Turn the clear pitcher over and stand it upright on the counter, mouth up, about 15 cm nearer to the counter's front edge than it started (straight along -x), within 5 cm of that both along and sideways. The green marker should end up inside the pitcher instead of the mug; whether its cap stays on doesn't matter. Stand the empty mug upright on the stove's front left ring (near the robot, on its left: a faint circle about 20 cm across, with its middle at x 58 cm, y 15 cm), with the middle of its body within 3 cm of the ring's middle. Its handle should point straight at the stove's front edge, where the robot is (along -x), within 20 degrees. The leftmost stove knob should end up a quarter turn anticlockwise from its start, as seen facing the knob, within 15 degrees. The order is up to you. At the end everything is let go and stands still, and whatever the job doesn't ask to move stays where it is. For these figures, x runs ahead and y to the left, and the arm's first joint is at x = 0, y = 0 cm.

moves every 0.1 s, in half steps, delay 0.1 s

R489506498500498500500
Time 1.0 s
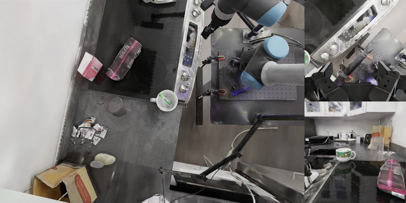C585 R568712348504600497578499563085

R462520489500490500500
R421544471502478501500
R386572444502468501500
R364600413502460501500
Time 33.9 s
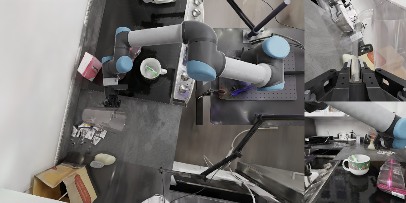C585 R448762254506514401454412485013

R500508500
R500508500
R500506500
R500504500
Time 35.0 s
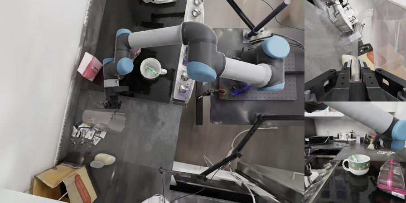C585 R448763252505512401452413487013

R505454438478516485490
R506448434476518482490
R507446430473520479490
R504444430472524477490
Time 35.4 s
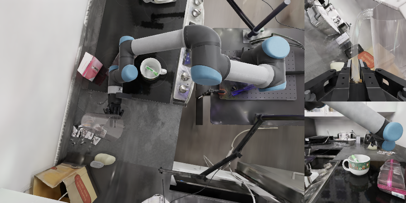C585 R449756240495497400442419506013

R505448431470528473490
R507450437471530471490
R510456442471532468490
R510464449471532468490
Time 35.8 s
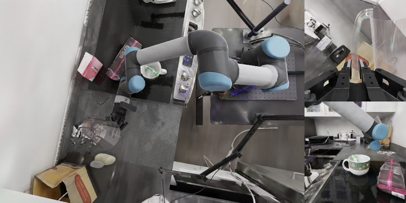C585 R450749230478483404433432528013

R512474460472534467490
R517484471472536467490
R523492480475538466490
R528504490477540465490
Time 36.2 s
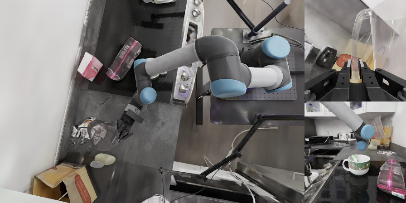C585 R452746222450474418429457557013

R533512501480540465490
R541522511484540467490
R550526519484540470490
R556532528487538472490
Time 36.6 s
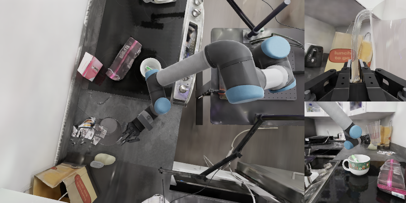C585 R459750222425479437440480577013

R560534536489538473490
R564536541492536476490
R568534546493536478490
R568530546496532481490
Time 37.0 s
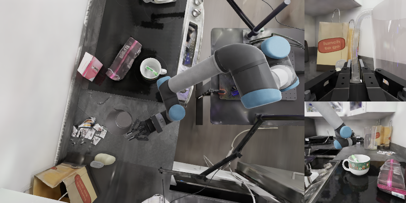C585 R470758229410490458458494591013

R565526546497530483490
R561522541497526486490
R555518540498522489490
R546512531498516492490
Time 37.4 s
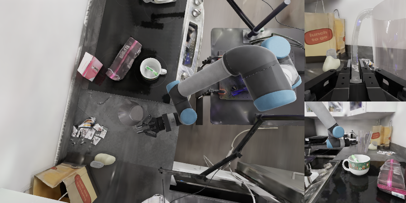C585 R481764237403500476476499597013

R535506524500512493490
R522500515499508497490
R510496507
R504492501
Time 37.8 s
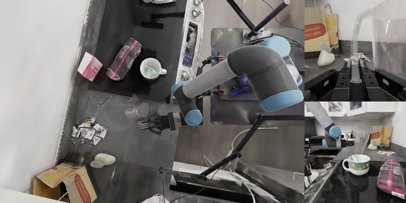C585 R487767242402504483483500599013

R501492498
R501492498
R500494500
R500494500
R500494500
hold
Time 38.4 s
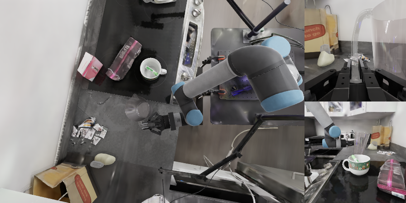C585 R487766242401504483483500599013

hold
hold
hold
R500510500500500507490
R500520500497500515490
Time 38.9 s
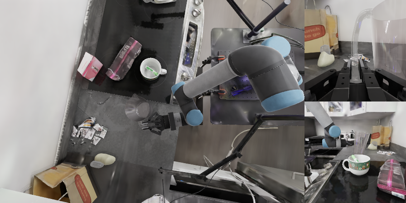C585 R487766242401503483483500599013

R500530500497500519490
R502532501498500518490
R502532501500500514490
R502530501499500512490
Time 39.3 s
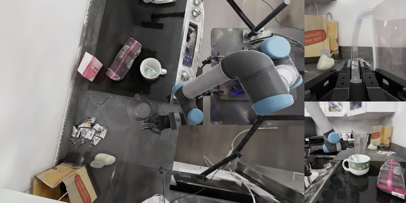C585 R487769241402491483483500599013

R502528501500500507490
R502526501
R502520501500500500516
R500514500500500500516
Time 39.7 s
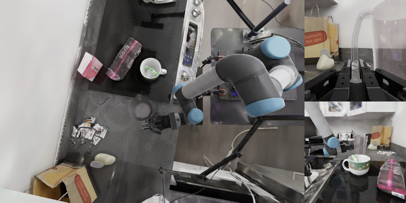C585 R487773241402486483483500599013

R500508500500500500516
R500508500500500500508
R502508501
R502508501
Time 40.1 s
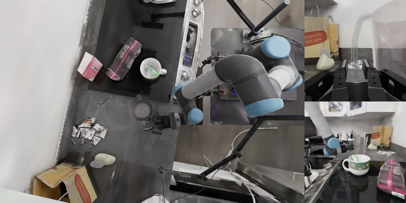C585 R487773241402486483483500599029

R500506500
R500504500
hold
hold
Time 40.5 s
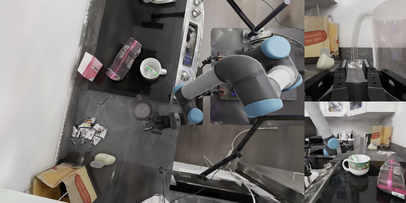C585 R487774241402486483483500599029

hold
R509494501502500494500
R518488502503500488500
R523482501502500482500
R523480498503500481500
R521478497503500478500
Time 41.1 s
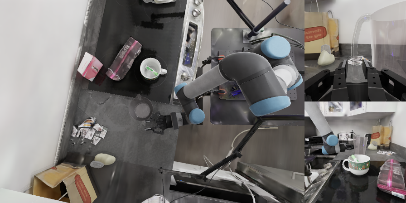C585 R490773242402495483483500599029

R521474497503500478500
R521472497502500475500
R521472495505500475500
R519470493505500472500
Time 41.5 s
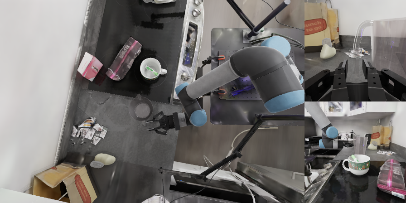C585 R494770242402511483483500599029

R517470492505500472500
R517468492504500473500
R518470491504500473500
R518470491505500472500
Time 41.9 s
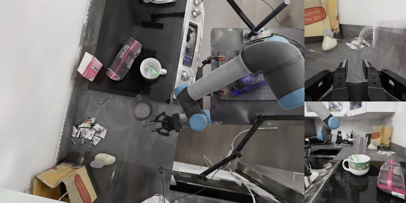C585 R498767241406530484483499599029

R517470492503500471500
R517468492505500472500
R518470491504500473500
R512476493502500482500
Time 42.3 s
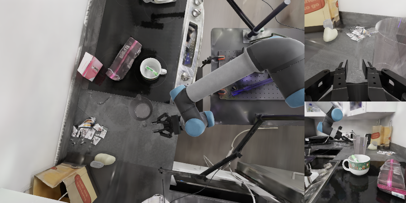C585 R501763240413548486483499599029

R505486496500500493500
R499490497
R498490499
R498492499
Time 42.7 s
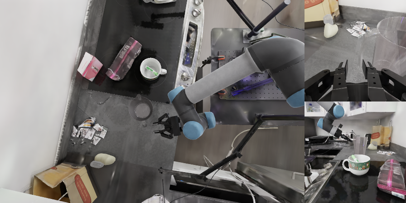C585 R502761239416553486483500599029

R498492499
R498494499
R500496500
hold
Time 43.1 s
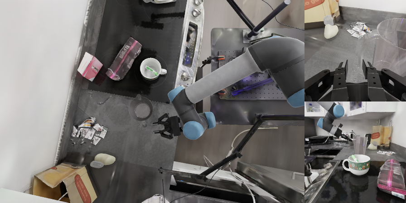C585 R502761239416552486483500599029

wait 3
R509510518501502496500
R533534568503508485500
R573564634503518471500
R618586686503526456500
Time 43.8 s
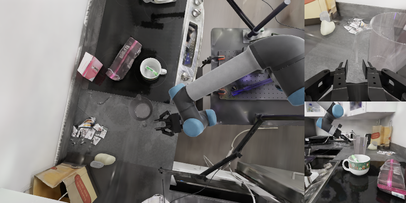C585 R506764246419557489486500599029

R659592707501532448500
R687584699498534446500
R694570667498534450500
R669550624496530459500
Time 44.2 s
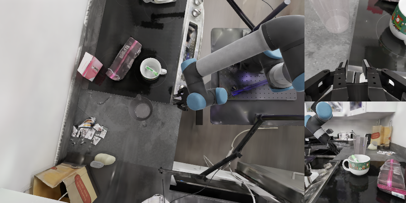C585 R535780282440580503506500600029

R615530573497520472500
R552512530499510487500
R513504506
hold
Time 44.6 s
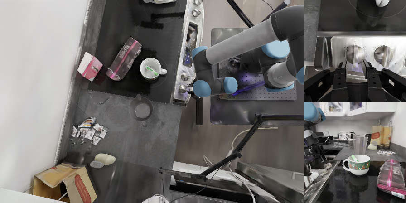C585 R554785295454589508518500598029

hold
hold
R496512502
R491520503
R487528505
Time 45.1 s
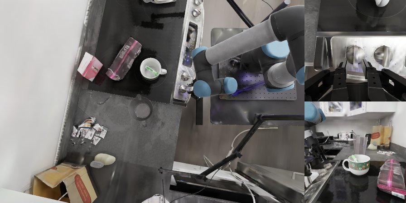C585 R554786295454589509518500598029

R485528504
R485528504
R485526504
R488522504
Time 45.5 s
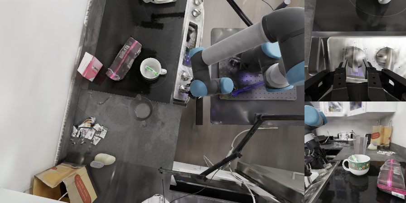C585 R551791296454589509518500598029

R489518502
R494510501508484498488
R497506501517466497488
R500502500533434494488
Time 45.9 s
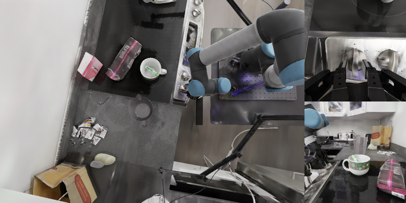C585 R550793296454589509512497599023

R498502499544414491500
R500502500553398490500
R500502500553398490500
R500500500553398490500
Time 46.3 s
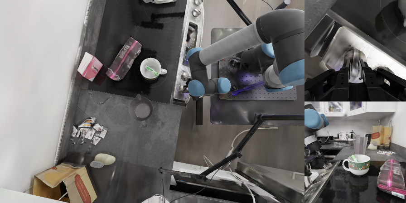C585 R550793296454589509459471587017

R501500498550400490500
R501500498544410491500
R499500497541420494500
R500500500531442494500
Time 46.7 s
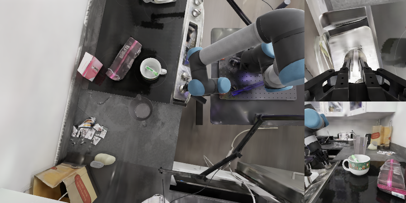C585 R550794296454589508418455536017

R500500500522458496500
R500500500509480497500
R500502500504492501500
R506490499500500500514
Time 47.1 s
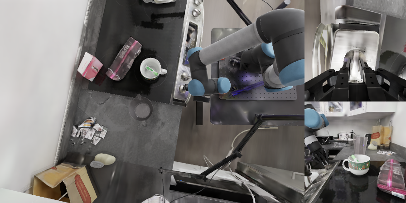C585 R550793296454589508412454509017

R511480498500500500514
R514472497500500500513
R511472498
R508470498
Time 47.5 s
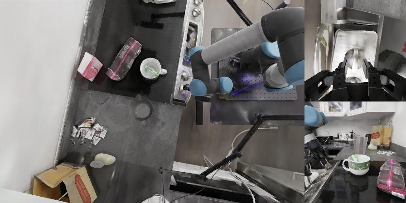C585 R551790296454589508412454509031

R507468497
R504468498
R501468498
R500480500
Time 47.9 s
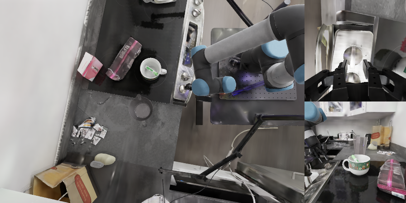C585 R553785296454589508412454509031

R500490500
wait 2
R498498499
R493496500498506499500
R487494501496512499500
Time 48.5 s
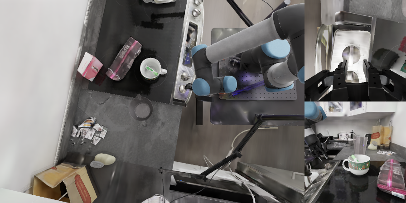C585 R552783295454588508412454509031

R481494504491520499500
R474494506488524499500
R466492508487532498500
R463490509486538500500
